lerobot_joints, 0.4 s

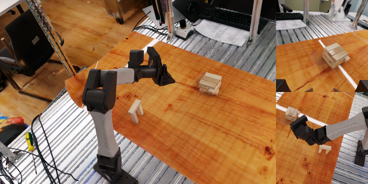R joints 21 110 67 6 51 18, 473 49 91, 75 -54 -38, -51 -84 19, 42. Camera -165 -516 1002, 41 53 -74, 63 -76 -19
{"j1.pos": 20.9, "j2.pos": 109.6, "j3.pos": 67.2, "j4.pos": 5.7, "j5.pos": 50.7, "j6.pos": 18.3, "grip.pos": 57}

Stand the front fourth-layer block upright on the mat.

{"j1.pos": 18.6, "j2.pos": 127.4, "j3.pos": 88.3, "j4.pos": 7.3, "j5.pos": 63.7, "j6.pos": 22.6, "grip.pos": 57}
